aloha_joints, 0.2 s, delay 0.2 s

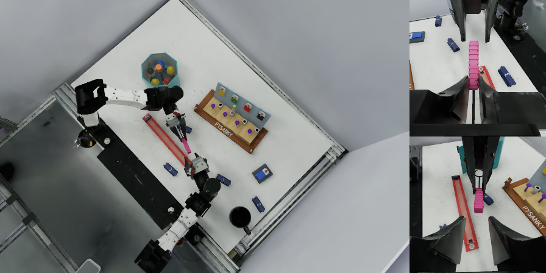R joints 6 51 21 11 -63 -16, 218 -132 176, 32 94 -15, 95 -32 -1, 38. L joints -33 104 61 10 74 32, 251 -48 156, -34 -92 -17, -94 35 1, 17. Camera 116 -321 1487, 15 16 -98, 72 -70 0
[-0.580, 1.822, 1.062, 0.177, 1.291, 0.550, 0.19, 0.103, 0.897, 0.361, 0.188, -1.106, -0.284, 0.42]

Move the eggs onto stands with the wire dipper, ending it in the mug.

[-0.580, 1.822, 1.062, 0.185, 1.291, 0.548, 0.00, 0.131, 0.922, 0.363, 0.217, -1.048, -0.268, 0.43]
